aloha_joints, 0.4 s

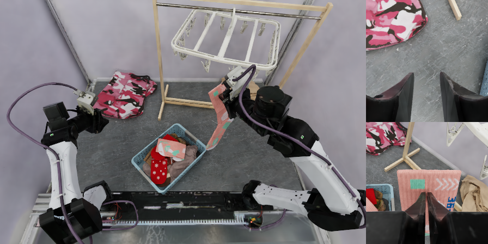R joints 47 55 84 -39 17 -15, 230 -139 433, 85 50 -17, 53 -79 31, 2. L joints 24 53 52 -35 43 27, 278 312 237, 81 -39 -43, -43 -90 1, 32. Camera -193 1 891, 57 -2 -82, -1 -100 2
[0.423, 0.923, 0.904, -0.615, 0.752, 0.470, 0.37, 0.824, 0.961, 1.467, -0.680, 0.303, -0.266, 0.03]

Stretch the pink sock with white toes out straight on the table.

[0.423, 0.923, 0.904, -0.615, 0.752, 0.470, 0.36, 0.600, 0.888, 1.437, -0.773, 0.256, -0.281, 0.00]
